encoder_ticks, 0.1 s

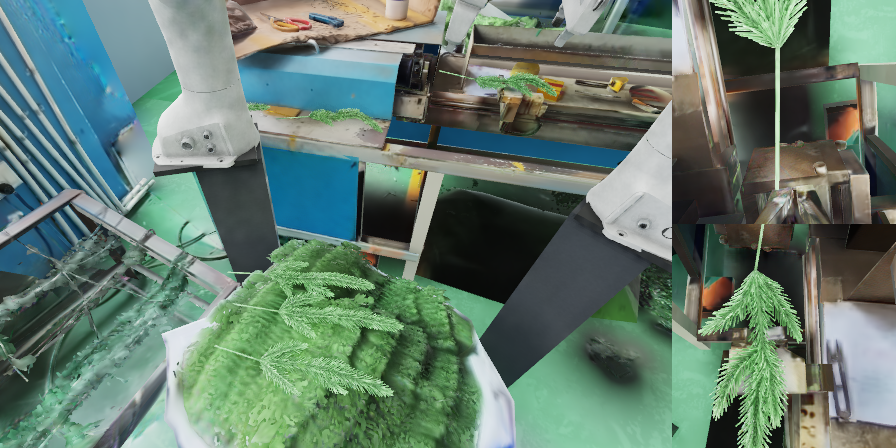R joints -104 -12 70 -155 49 153 -65, 394 -263 80, 10 21 -97, 100 -2 10, 78. L joints 5 27 6 -115 10 135 83, 382 -39 36, 6 19 -98, -99 12 -3, 35. Camera -565 -7 380, 64 18 -75, 27 -96 0
867,1910,2841,280,2607,3790,1306,78,2110,2352,2117,737,2160,3583,2997,35

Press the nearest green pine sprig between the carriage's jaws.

867,1910,2841,280,2607,3790,1306,78,2109,2358,2117,742,2157,3586,2996,36
